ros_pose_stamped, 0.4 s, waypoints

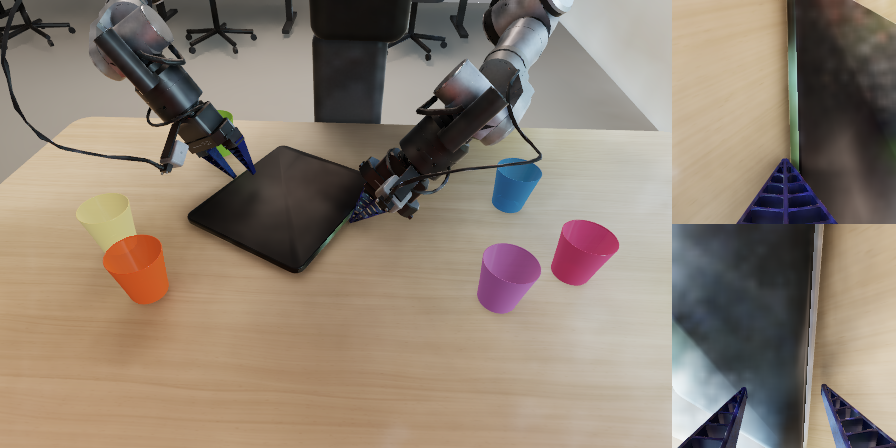R 314 -224 29, 7 50 -86, -41 -77 -48, 61. L 423 4 13, 12 -65 -75, -38 -73 57, 0. Camera 979 -6 497, -74 -3 -67, -5 100 1
right_pose: {position: {x: 0.3142, y: -0.2238, z: 0.0295}, orientation: {x: -0.941, y: 0.212, z: 0.023, w: 0.262}}
right_gripper: {position: 0.0614}
left_pose: {position: {x: 0.4235, y: 0.0037, z: 0.0134}, orientation: {x: 0.921, y: -0.164, z: 0.122, w: 0.330}}
left_gripper: {position: 0.0000}

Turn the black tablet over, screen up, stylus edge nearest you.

right_pose: {position: {x: 0.3157, y: -0.2233, z: 0.0249}, orientation: {x: -0.942, y: 0.210, z: 0.021, w: 0.262}}
right_gripper: {position: 0.0597}
left_pose: {position: {x: 0.4192, y: -0.0061, z: 0.0130}, orientation: {x: 0.921, y: -0.161, z: 0.121, w: 0.334}}
